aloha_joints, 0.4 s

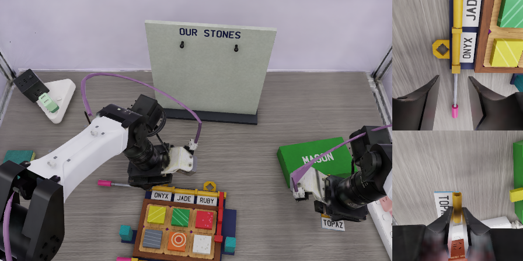R joints -3 85 65 -68 -18 -85, 252 -299 118, 4 30 -95, 99 -12 0, 12. L joints -26 121 94 -58 19 69, 362 107 59, -5 -33 -94, -100 9 2, 37. Camera -11 2 861, 54 -1 -84, -1 -100 1
[-0.448, 2.104, 1.642, -1.005, 0.323, 1.196, 0.43, -0.056, 1.482, 1.127, -1.187, -0.306, -1.492, 0.13]

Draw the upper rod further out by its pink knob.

[-0.381, 2.067, 1.600, -1.070, 0.100, 1.305, 0.43, -0.056, 1.482, 1.127, -1.187, -0.306, -1.492, 0.00]
